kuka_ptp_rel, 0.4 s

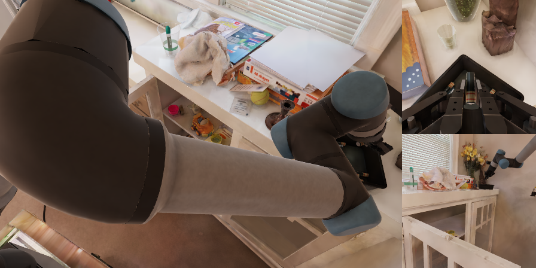R joints -233 -42 72 -158 -81 -12, 670 -600 508, 49 -39 -78, -62 -79 0, 13. Camera 166 -397 993, 53 28 -80, 47 -88 0

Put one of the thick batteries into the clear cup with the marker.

PTP_REL {A1 8.85, A2 -4.92, A3 -1.93, A4 14.98, A5 -10.81, A6 13.60}
GRIP(0.0)
